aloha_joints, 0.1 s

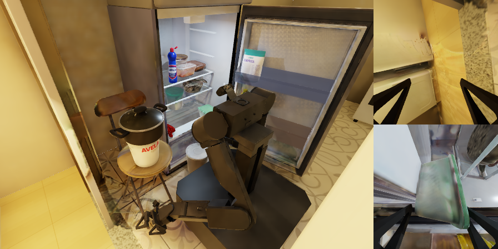R joints -1 9 19 -93 80 1 65, 427 -272 397, 70 -71 -1, 0 -1 100, 99. L joints -46 -9 35 102 -41 -4 -31, 40 558 298, 32 80 -50, -19 -47 -86, 99. Camera -443 701 1224, 63 -53 -56, -64 -77 0
[-0.804, -0.157, 0.616, 1.785, -0.709, -0.071, -0.541, 0.99, -0.023, 0.162, 0.333, -1.624, 1.405, 0.018, 1.127, 0.99]

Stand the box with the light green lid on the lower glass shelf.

[-0.804, -0.157, 0.616, 1.785, -0.709, -0.071, -0.541, 1.00, -0.038, 0.174, 0.321, -1.606, 1.402, 0.016, 1.122, 1.00]
